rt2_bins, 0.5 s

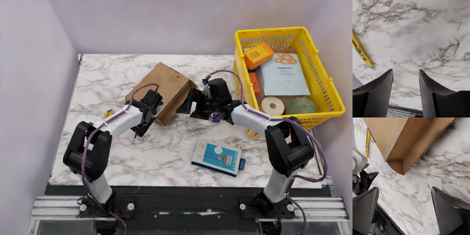R 368 -1 110, 41 69 -59, 13 -69 -71, 79. L 312 223 58, 34 25 -91, -48 -78 -40, 39. Camera -131 38 983, 48 0 -88, 0 -100 0

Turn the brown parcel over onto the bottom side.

0 159 124 131 169 166 85 1 108 92 128 141 95 100 163
